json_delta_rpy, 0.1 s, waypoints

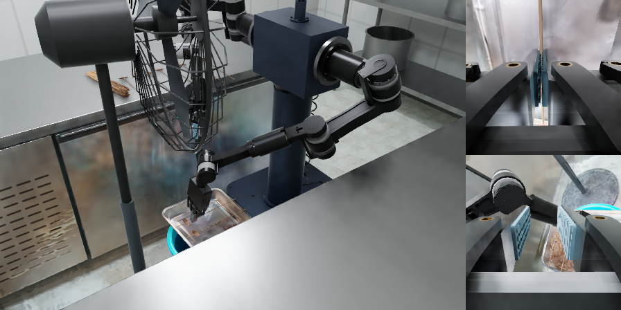R 418 -31 741, 40 68 -61, 30 -73 -61, 27. L 476 0 381, 8 -25 -97, -5 97 -25, 1. Camera 1024 1099 1522, -46 -69 -56, -83 56 0

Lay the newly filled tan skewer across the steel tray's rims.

{"right": {"position": {"x": -0.1, "y": -0.1, "z": -0.2}, "rotation": {"roll": 0.0, "pitch": -0.2, "yaw": 0.3}, "grip": 0.34}, "left": {"position": {"x": -0.5, "y": -0.9, "z": 0.3}, "grip": 0.48}}
